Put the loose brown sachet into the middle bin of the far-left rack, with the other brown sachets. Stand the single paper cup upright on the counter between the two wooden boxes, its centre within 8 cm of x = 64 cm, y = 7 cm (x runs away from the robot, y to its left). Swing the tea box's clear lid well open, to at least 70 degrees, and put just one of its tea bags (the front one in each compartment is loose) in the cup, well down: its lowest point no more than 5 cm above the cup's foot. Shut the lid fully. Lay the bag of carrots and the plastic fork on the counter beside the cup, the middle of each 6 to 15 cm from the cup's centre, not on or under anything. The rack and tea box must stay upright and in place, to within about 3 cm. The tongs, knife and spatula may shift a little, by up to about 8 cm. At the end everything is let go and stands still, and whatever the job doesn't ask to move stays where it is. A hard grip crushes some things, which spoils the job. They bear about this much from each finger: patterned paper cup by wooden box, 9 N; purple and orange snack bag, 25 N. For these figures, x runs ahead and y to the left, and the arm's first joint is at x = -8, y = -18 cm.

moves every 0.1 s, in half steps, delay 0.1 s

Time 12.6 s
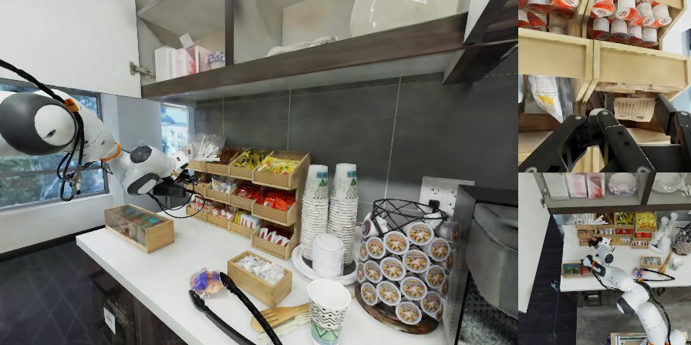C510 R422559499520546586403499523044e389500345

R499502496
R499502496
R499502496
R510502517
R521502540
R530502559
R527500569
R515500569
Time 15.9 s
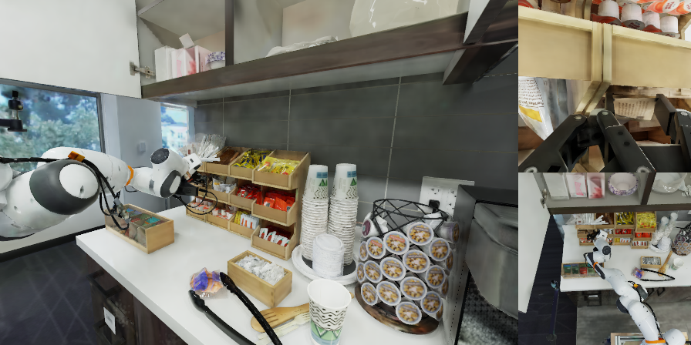C510 R429562516519547586403499522044e395535350

R504494499
R504494499
R502496500
R502496500
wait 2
R500498500498502500514
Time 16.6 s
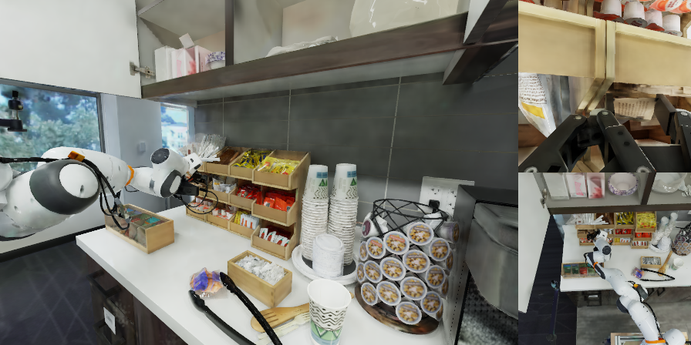C510 R430561516520547586402500522044e395535350

R498498500498502500511
R498500500498502500511
R494502501498500502506
R494504501
R494504501
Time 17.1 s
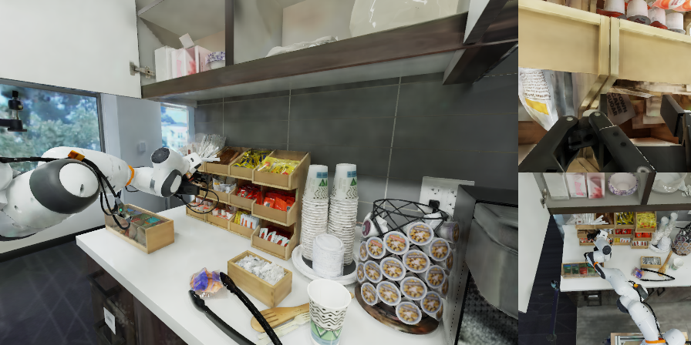C510 R430561516520546586403500522055e395535350

R494504501
R496502501
hold
hold
hold
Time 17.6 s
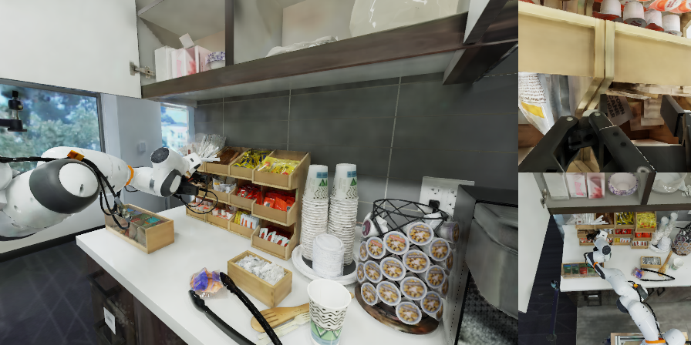C510 R430561516520547586403500522055e395535350

hold
hold
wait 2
R502496486500502500500
R497498474
R492496451496504501500
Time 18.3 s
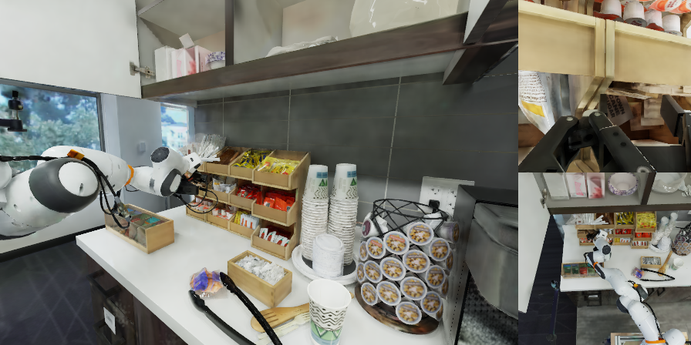C510 R430561515520547586403500523055e393530350

R481494416492508501500
R479496414490508501500
R480510376482512502500
R509540336476522505534
R532542306476530503534
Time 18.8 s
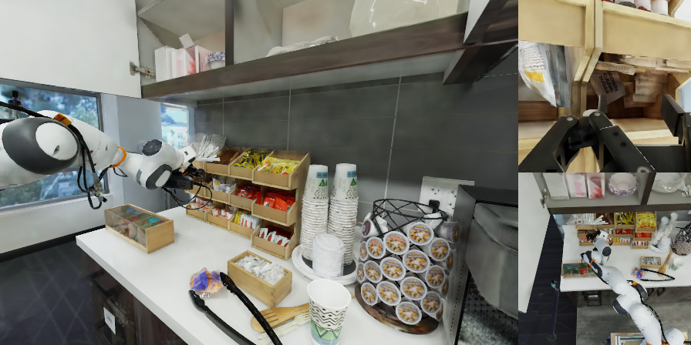C510 R426550508522545587403497526057e384509347

R565558280474540505532
R600578259470548506523
R627586246471554508514
R634566251477558507505
R622524271487556506500
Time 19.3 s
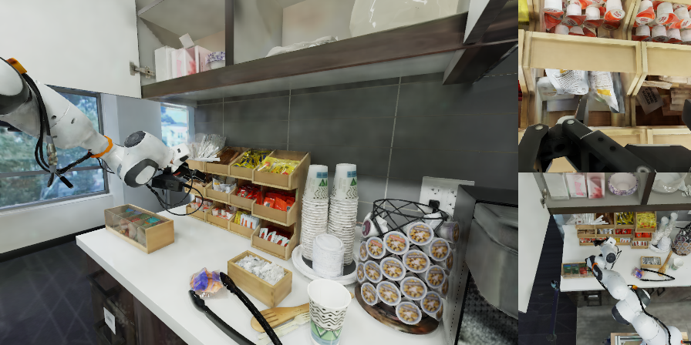C510 R439556477539557573412499548088e372488337

R606494289493554507500
R596486302495550507500
R595484309497550506500
R595486314497548506500
R596486320499546504500
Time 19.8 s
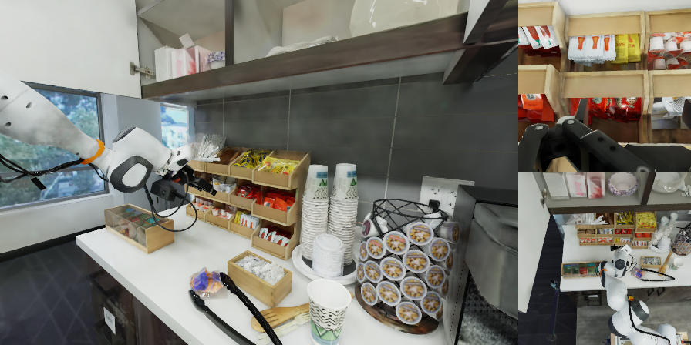C510 R459557443556563553431500573088e359480329

R595488327500542502500
R593490331502540498500
R592494333504538498500
R590494335504536498500
R586496338505534495500
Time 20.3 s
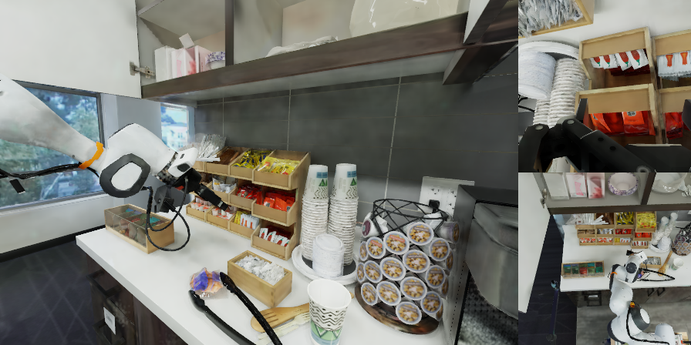C510 R477560411566567535451501587088e355477324

R584496338507532495500
R582498340507530495500
R584500340509528495500
R586500340509526495500
R587504342509524495500
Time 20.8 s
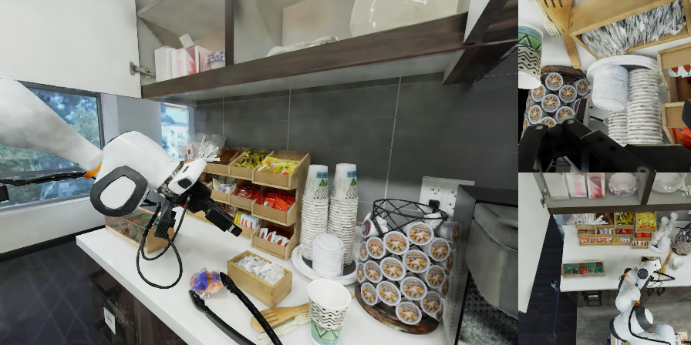C510 R492565379572566520471503596088e362473323

R586512354510522497500
R588514366510520497500
R594526399508518497500
R598536427509518495500
R604552463509518493500
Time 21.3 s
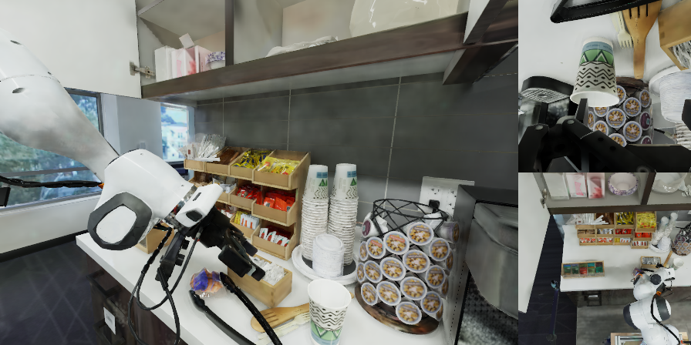C510 R508575354573568509485503599088e383469323

R609566488507518491500
R601558503505516489500
R594550506502514486500
R569530507500508486500
R551512508500504486500
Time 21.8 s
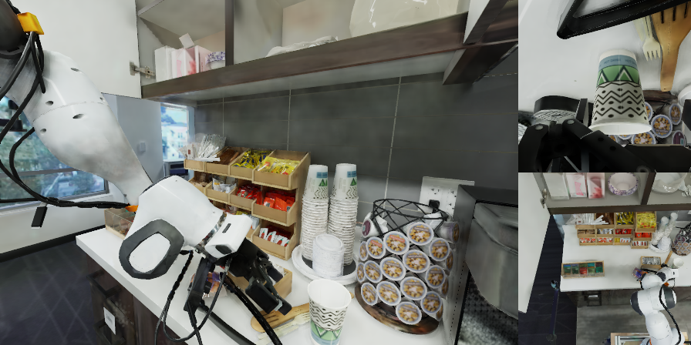C510 R520589352572569505494500600088e398475328

R539494505500502486500
R533482502502502488500e502520516
R528478500502502488500
R528476496500502488500
R523480493498502488500
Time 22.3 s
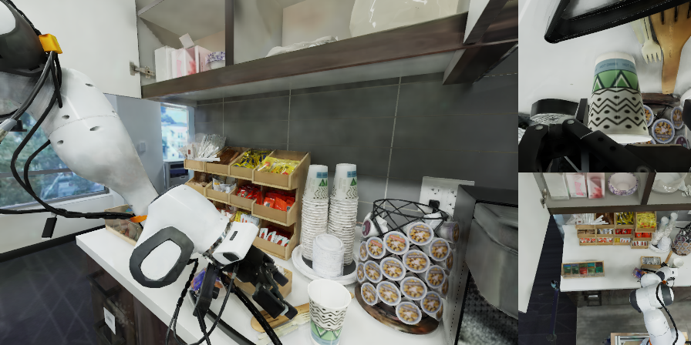C510 R523589353574567505495499600088e400479331

R514486498499500492500
R506494501e499506504
hold
hold
hold
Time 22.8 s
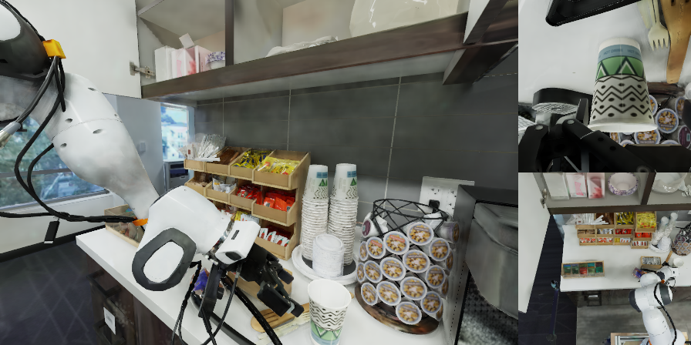C510 R525588353577564504495500600088e401481333

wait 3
R516514496
R531530494
R547542492
R554546493
R548540496
R543532503
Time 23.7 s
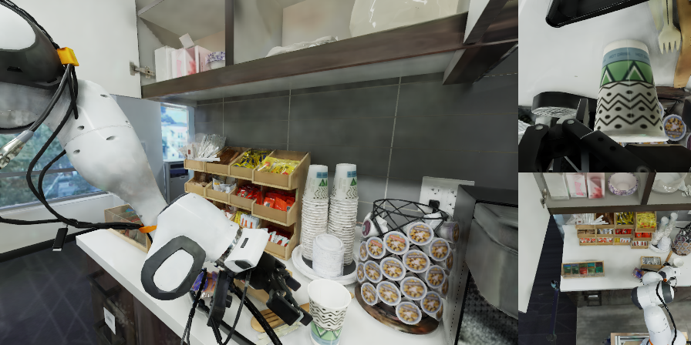C510 R531593350576564503495501600088e406483333

R535524508
R532520510
R525516509
R523514507
R521512507
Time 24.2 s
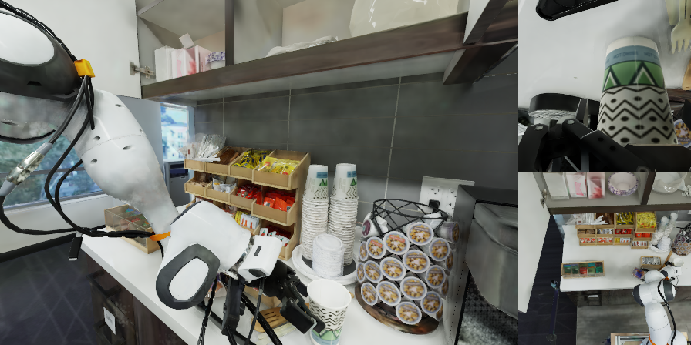C510 R536595351577564503495501600088e411487334

R521512507
R523512505
R521512505
R515512504e512508500
R509512505
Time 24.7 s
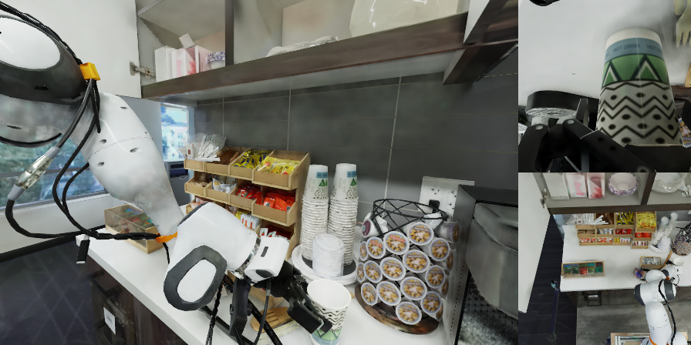C510 R539595351577563504495500600088e413488334

R504512501
R504510498
R504508498
R504506498
R504506499
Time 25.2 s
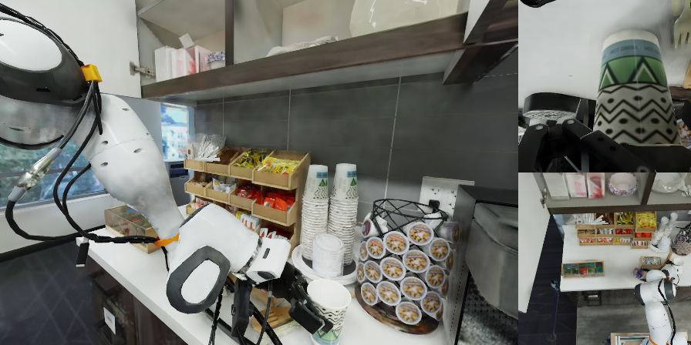C510 R539596352577564505494500600088e413489334

R504504499
hold
hold
hold
hold
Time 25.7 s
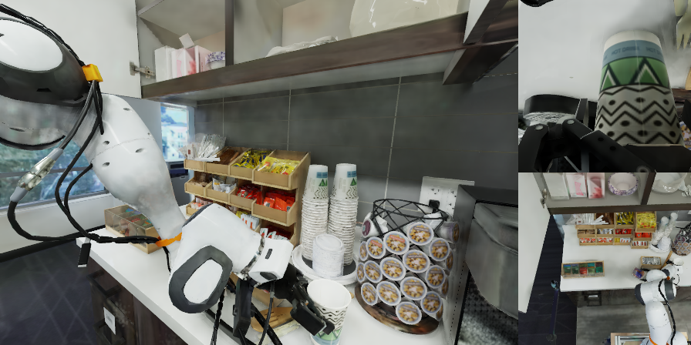C510 R540596352576564504495500600088e414489334

hold
R498500500500500500493
R498500500500500500493
R498500500500500500495
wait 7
R502494500
R506490501
R512476500
R516464500
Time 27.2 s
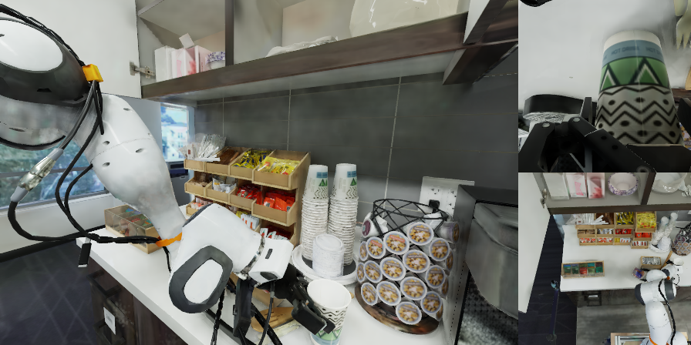C510 R540596352577564504495500600082e413488334

R514430500
R506402501
R495382505
R485374506
R463386513499494506500
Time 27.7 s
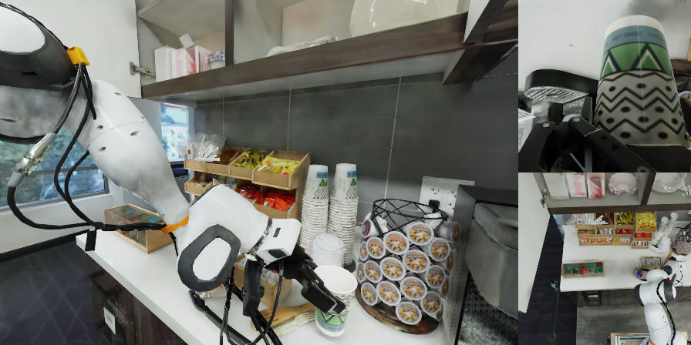C510 R545581353578562503496500600082e408484332

R448402517499492506500
R418434537499488508500
R396458554501484508500
R374482572501478506500
R363494582501476506500
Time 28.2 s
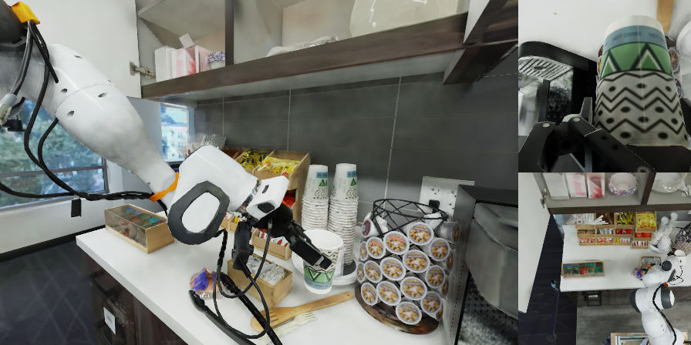C510 R534567363577563509488500599082e395476329

R360498586499474504500
R360494588500474502500
R364492588500474502500
R366490586500474502500
R370490585500474502500
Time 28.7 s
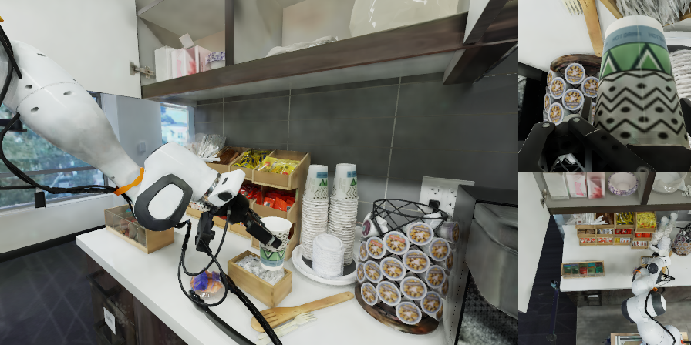C510 R509568384574564521472500596082e380474328

R372490585500474502500
R374492585500476502500
R376494584500476502500
R381502582500478500500
R387508581498478500500
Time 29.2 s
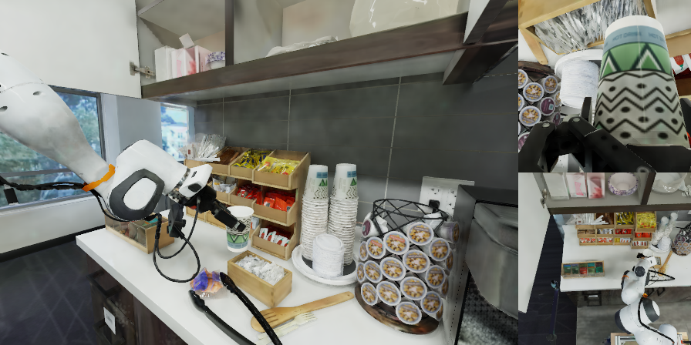C510 R484567404569564534456499590082e367474326

R397520578498480500500
R401528581498480498500
R408536584500482498500
R412542586502484498500
R416550583502484498500
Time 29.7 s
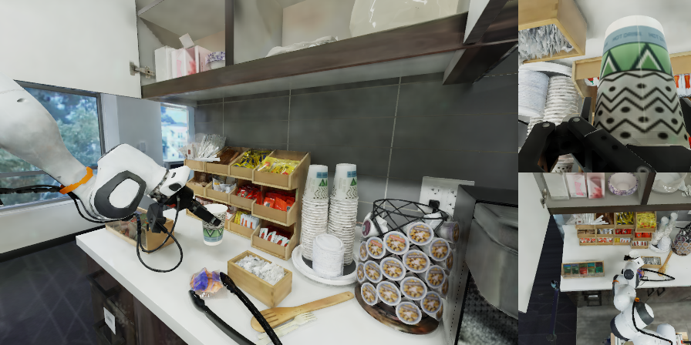C510 R464573419563565543443500582082e360477326

R420554583502484498500
R424556582504484498500
R428558584506486497500
R441556578506488497500
R449556571506488497500
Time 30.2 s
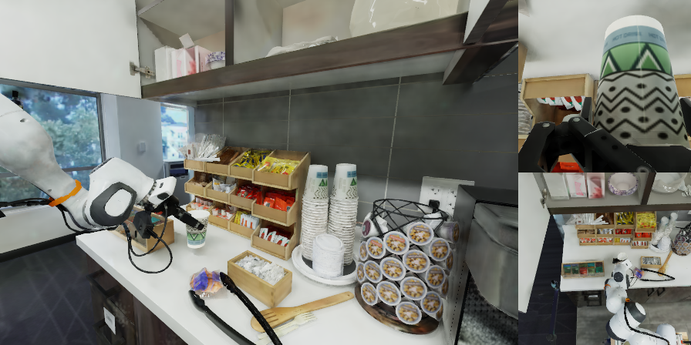C510 R446584433557567548434501576082e356484330

R470554550506492497500
R486550534508496497500
R503540520508500497500
R508530513508500497500
R507514509506500497500
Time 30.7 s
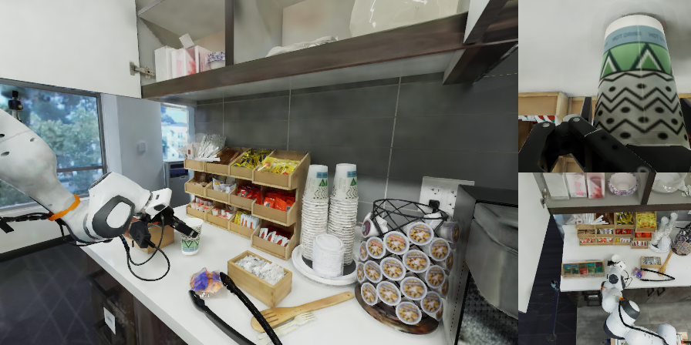C510 R441594439555566551432501573082e355491334

R507504509506500499500
R505496509506500499500
R503494508506500499500
R503496506506500499500
R503496506506500499500
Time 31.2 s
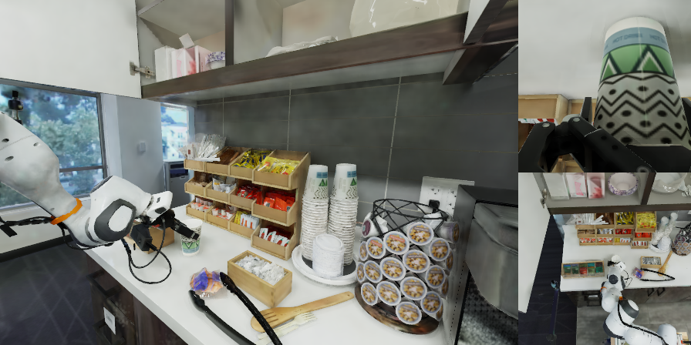C510 R442595439556566551432501573082e355493336

R502498504
R502498504
hold
hold
hold
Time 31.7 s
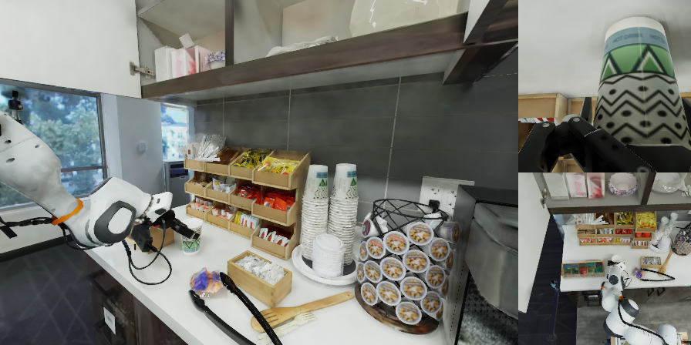C510 R442595440556564552432499573082e356493336

hold
hold
hold
R500500498500500500506
R500500498500500500506
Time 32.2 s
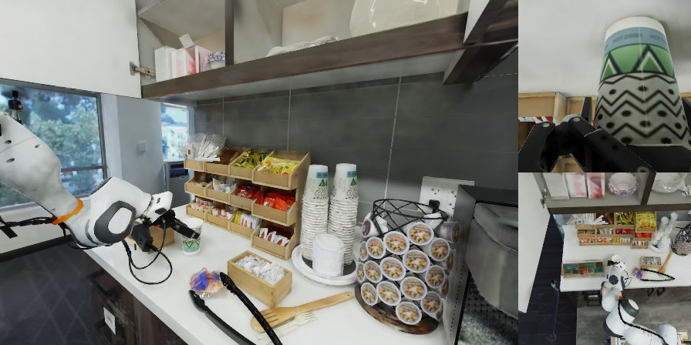C510 R442595440556564552432500573083e356493336

R500500498500500500505
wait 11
R491500489
R479500480
R461496461
R441488447
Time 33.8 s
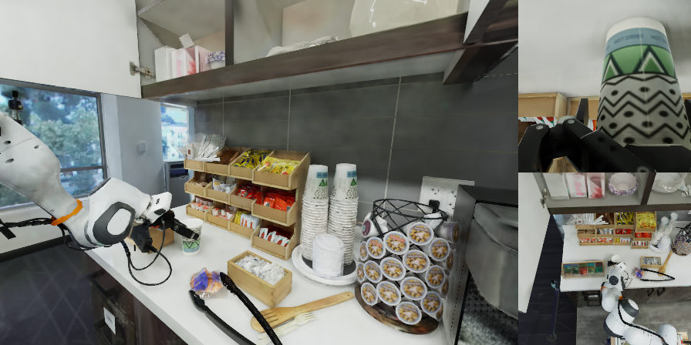C510 R441595439556564553432500573088e353493334

R420464428500504500500
R409438415502504500500
R398422408502504500500
R393422403502504502500
R385438408504498501460
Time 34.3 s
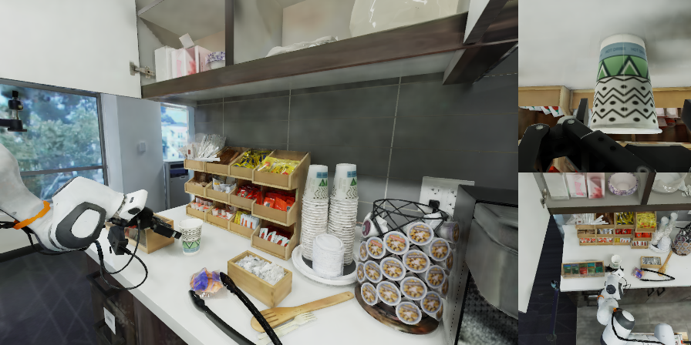C510 R426586428559559555432501573088e339491323

R378454417506494501460
R368476432508486499460
R360486449514478496460
R357496468517474494468
R357508482519472494477
